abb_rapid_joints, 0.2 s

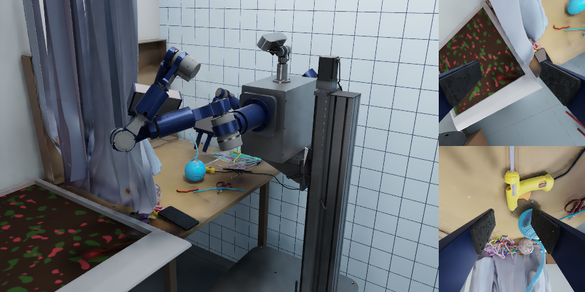R joints -49 111 127 -75 -10 110 75, 526 -165 119, 4 50 -87, -100 9 0, 52. L joints -158 -32 85 -144 -116 135 -41, 262 470 428, 50 -4 -87, -51 -82 -25, 86. Camera -709 1386 853, 55 -76 -34, -81 -58 0
T_ROB_R: MoveAbsJ [-48.7,111.5,127.2,-75.5,-9.6,109.8,75.4], vmax, fine, tool0;
T_ROB_R: g_MoveTo 51.6;
T_ROB_L: MoveAbsJ [-157.7,-32.3,85.0,-143.9,-116.5,135.0,-41.4], vmax, fine, tool0;
T_ROB_L: g_MoveTo 86.0;

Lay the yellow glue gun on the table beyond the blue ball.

T_ROB_R: MoveAbsJ [-49.4,111.7,127.1,-75.4,-9.4,109.0,75.3], vmax, fine, tool0;
T_ROB_R: g_MoveTo 44.9;
